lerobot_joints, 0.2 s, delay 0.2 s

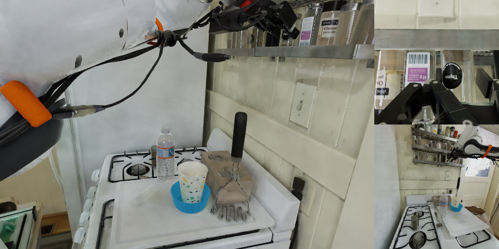R joints 108 -70 -66 -95 -105 114 43, 764 -119 561, 84 -16 -52, 19 98 0, 48. Camera 266 -540 513, 44 84 -32, 89 -45 3
{"j1.pos": 107.9, "j2.pos": -69.7, "j3.pos": -65.7, "j4.pos": -94.7, "j5.pos": -105.1, "j6.pos": 113.7, "j7.pos": 42.7, "grip.pos": 55}

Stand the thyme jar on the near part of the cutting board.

{"j1.pos": 108.2, "j2.pos": -69.8, "j3.pos": -66.3, "j4.pos": -94.1, "j5.pos": -105.3, "j6.pos": 114.7, "j7.pos": 42.3, "grip.pos": 55}
